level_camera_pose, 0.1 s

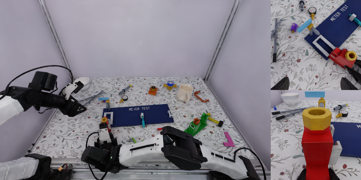R -162 612 373, -20 28 94, 98 0 21, 28. L -280 455 432, 45 74 50, 75 0 -66, 75. Camera 660, -1 64 77, 100 2 0
R460653343480528594598500521028 L430614358545574550575500434075

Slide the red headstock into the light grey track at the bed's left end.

R460653344480528594598501520000 L430614358545574550575500434074
